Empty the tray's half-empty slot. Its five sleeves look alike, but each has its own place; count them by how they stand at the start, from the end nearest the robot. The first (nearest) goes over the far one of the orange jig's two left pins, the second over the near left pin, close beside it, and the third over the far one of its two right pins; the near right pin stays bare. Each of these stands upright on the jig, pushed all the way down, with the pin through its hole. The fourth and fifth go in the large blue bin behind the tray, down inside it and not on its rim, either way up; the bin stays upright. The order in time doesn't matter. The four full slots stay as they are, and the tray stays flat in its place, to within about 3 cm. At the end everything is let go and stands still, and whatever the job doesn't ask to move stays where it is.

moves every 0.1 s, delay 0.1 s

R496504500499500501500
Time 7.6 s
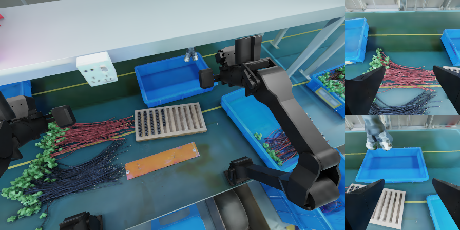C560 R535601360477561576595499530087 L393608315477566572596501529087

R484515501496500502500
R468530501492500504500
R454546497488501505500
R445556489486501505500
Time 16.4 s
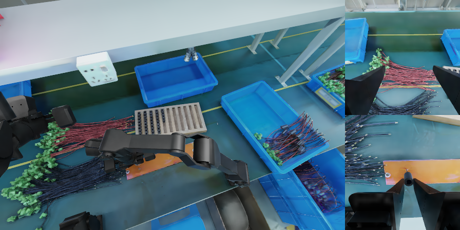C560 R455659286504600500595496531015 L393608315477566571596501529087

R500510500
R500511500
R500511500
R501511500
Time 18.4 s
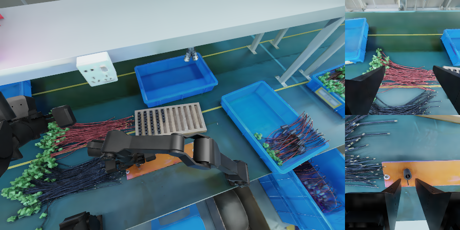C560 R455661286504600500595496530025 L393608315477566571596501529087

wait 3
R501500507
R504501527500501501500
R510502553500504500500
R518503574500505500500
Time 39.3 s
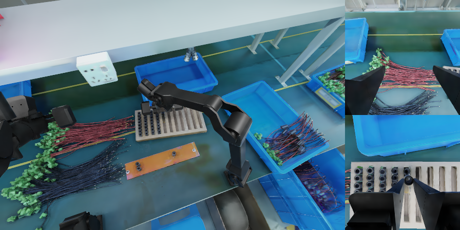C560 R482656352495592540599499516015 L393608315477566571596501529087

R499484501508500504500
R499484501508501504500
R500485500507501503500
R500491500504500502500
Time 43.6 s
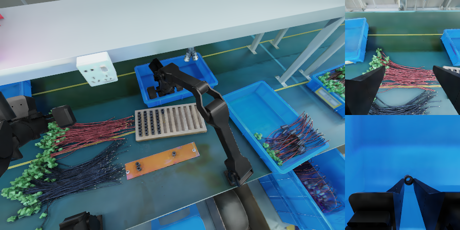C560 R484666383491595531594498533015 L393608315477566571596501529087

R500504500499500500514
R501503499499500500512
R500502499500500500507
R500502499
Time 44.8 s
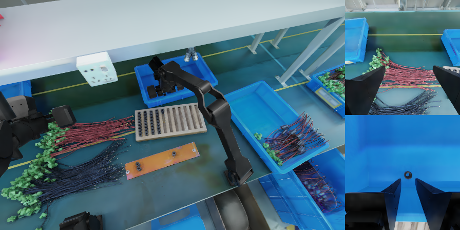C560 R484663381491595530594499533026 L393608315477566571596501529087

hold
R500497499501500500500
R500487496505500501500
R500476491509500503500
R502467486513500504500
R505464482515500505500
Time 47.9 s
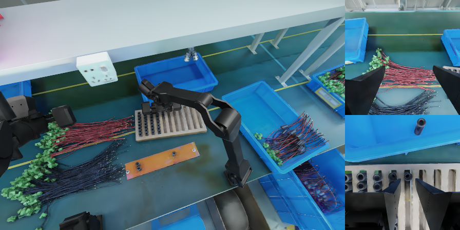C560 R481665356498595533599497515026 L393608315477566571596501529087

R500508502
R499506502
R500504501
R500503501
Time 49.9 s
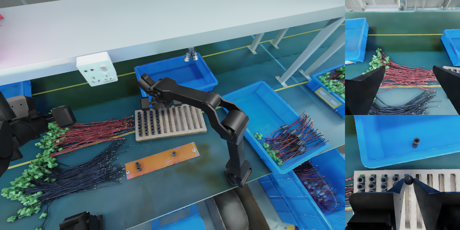C560 R481654357494591541599499515014 L393608315477566571596501529087

R500487500506499502500
R500485500507499503500
R500484500507500503500
R500489501505500502500
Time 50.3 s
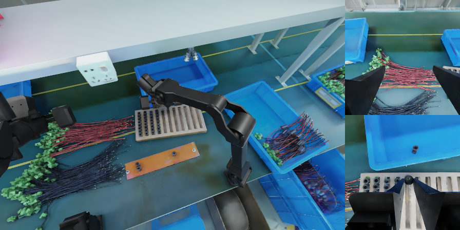C560 R480649357491587549599501516014 L393608315477566571596501529087

R500495501
hold
hold
hold
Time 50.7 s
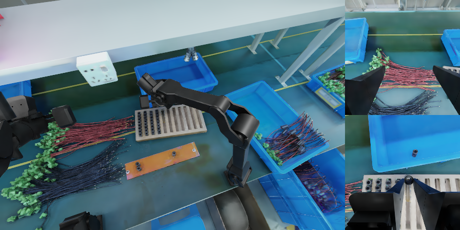C560 R480647357490585551599502516014 L393608315477566571596501529087

hold
R497498506500499500500
R491494522501495499500
R487491540502491498500
R487490551503489498500
R490491549504489498500
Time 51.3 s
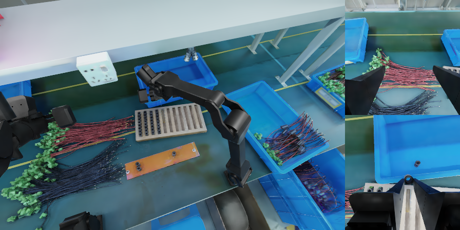C560 R477645368487585552597500524014 L393608315477566571596501529087

R494494533503492499500
R497498514501496499500
R498500502
hold
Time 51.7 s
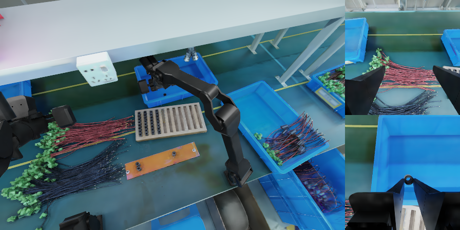C560 R476643379484584552594498533014 L393608315477566571596501529087

hold
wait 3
R501506500498500499500
R500512501496500499500
R499515501495500499500
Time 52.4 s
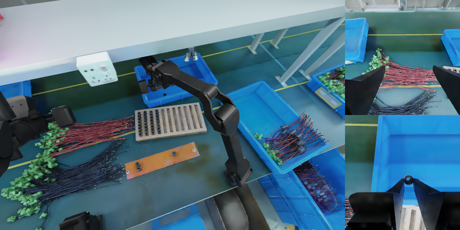C560 R475645379484584551594498533014 L393608315477566571596501529087

R499515501495500498500
R499514501495500498500
R500514501495500498500
R500516501495500498500
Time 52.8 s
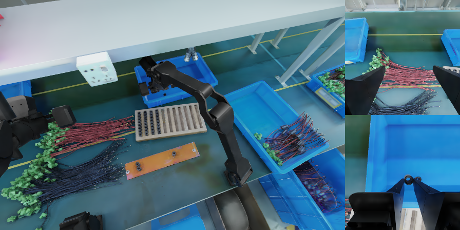C560 R475651380486588545594498533014 L393608315477566571596501529087

R500509501
R500509501497500499500
R499511501496500499500
R500516500495500498500
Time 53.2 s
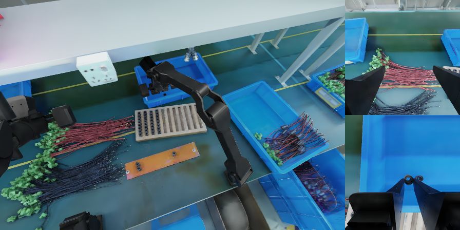C560 R475655380488591540594498533014 L393608315477566571596501529087

R500516500495500498500
R500514501496500498500
R500512501496500498500
R500511501497500498500
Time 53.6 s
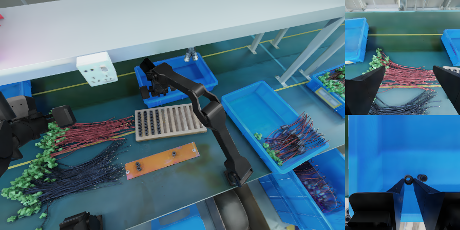C560 R475661380490593534594498533014 L393608315477566571596501529087

R499510500497500499500
R499507500
R500506501
R500506500
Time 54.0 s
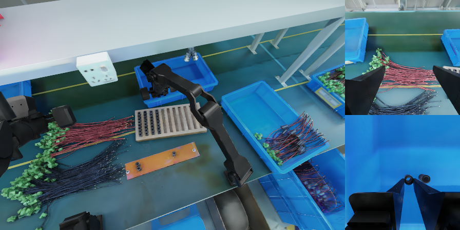C560 R475665380491595531594498533014 L393608315477566571596501529087

R501506500
R500504500
R500503500
R500503499499500500514
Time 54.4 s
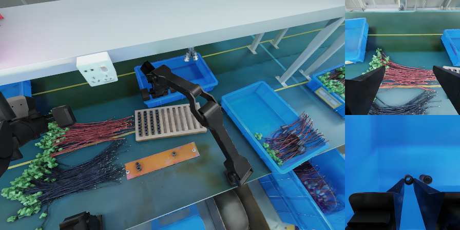C560 R475667380491595531594498533014 L393608315477566571596501529087

R500502500499500500511
R500501500500500500506
hold
R501496498
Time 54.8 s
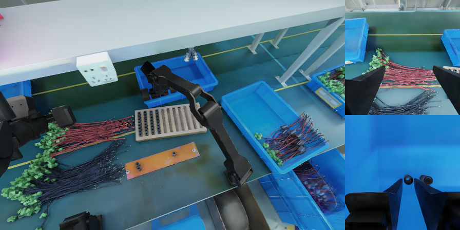C560 R475667381491595531594498533023 L393608315477566571596501529087

R501491496
R502487495500500500521
R502486495500500500521
R501492497500500500510
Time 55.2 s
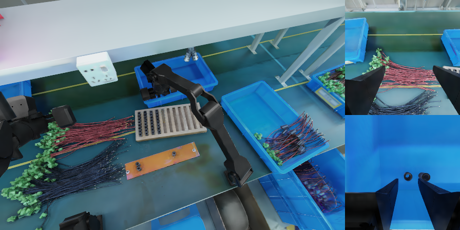C560 R476664379491595530594498533043 L393608315477566571596501529087

R500497499
hold
hold
R500496501502500500500
R500488499505500501500
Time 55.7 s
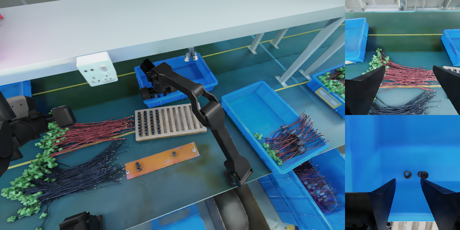C560 R476662379491595530594498533045 L393608315477566571596501529087

R499478495509500503500
R500469492513499505500
R502465489515499505500
R505465487515500505500
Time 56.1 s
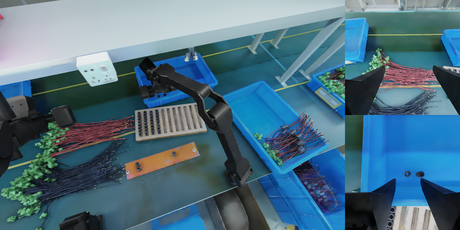C560 R476653376487589543594498533045 L393608315477566571596501529087

R507469487514501505500
R507476488511501505500
R505485492507500503500
R502494496
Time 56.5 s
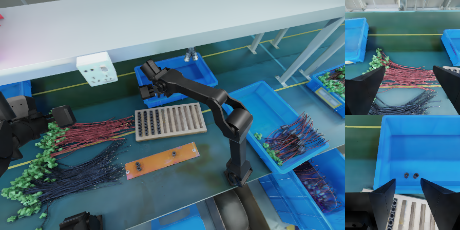C560 R477641372482579558594497533045 L393608315477566571596501529087

hold
hold
hold
hold
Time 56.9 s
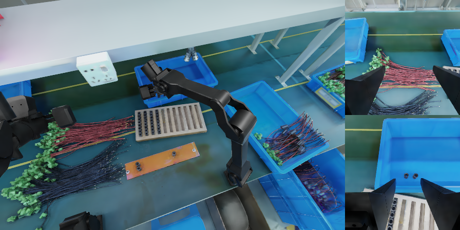C560 R478640371481578559595498533045 L393608315477566571596501529087

hold
hold
hold
hold
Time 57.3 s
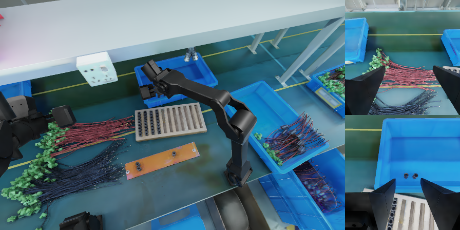C560 R478640371481578559594498533045 L393608315477566571596501529087

hold
hold
hold
hold
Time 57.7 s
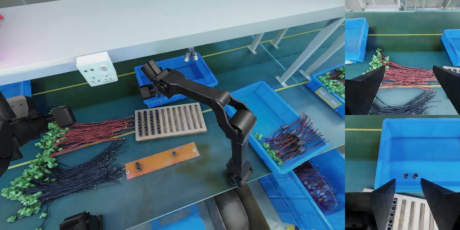C560 R478640371481578559594498533045 L393608315477566571596501529087

hold
hold
hold
hold
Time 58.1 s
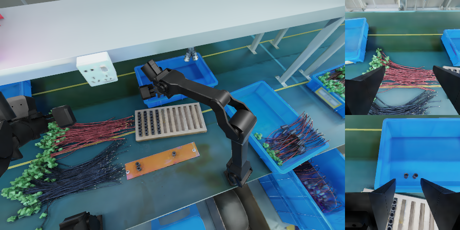C560 R478640371481578559594498533045 L393608315477566571596501529087

done
